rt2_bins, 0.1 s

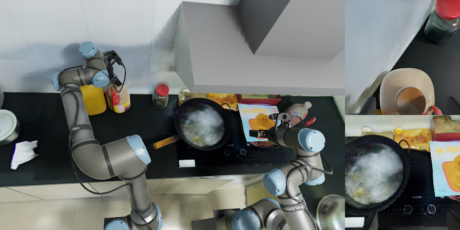R 378 -353 426, 49 2 -87, 0 -100 -2, 88. L 773 328 274, 20 -32 -93, -82 -58 3, 88. Camera 14 211 1292, 46 -16 -87, -7 -99 14

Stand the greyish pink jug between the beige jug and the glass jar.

0 128 128 128 128 128 128 0 128 130 129 128 128 129 0
